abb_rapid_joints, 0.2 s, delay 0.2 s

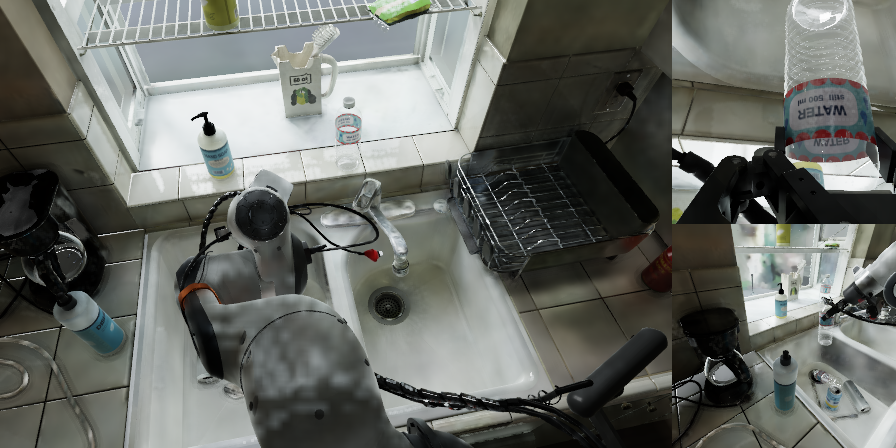R joints 4 -7 9 -135 9 166 -9, 612 148 169, 57 18 -80, -27 96 3, 62. Camera 61 36 885, 59 -7 -80, -13 -99 -1
MoveAbsJ [4.4,-6.6,9.5,-135.3,8.5,165.8,-9.2], vmax, fine, tool0;
g_MoveTo 61.6;

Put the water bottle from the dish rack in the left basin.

MoveAbsJ [8.1,12.1,13.9,-131.1,9.4,183.9,-13.7], vmax, fine, tool0;
g_MoveTo 45.0;
